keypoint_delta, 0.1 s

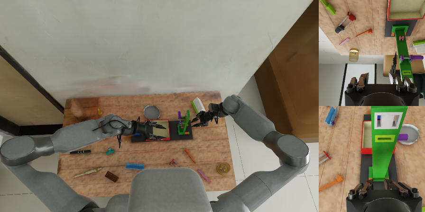R 205 1156 448, -54 84 -3, -7 -1 100, 27. L 31 1008 342, 84 54 3, -4 0 100, 50. Camera 1272, 0 90 44, 100 0 0

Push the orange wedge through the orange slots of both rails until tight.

R496490492510505504508505495 L489507494500502504499502495
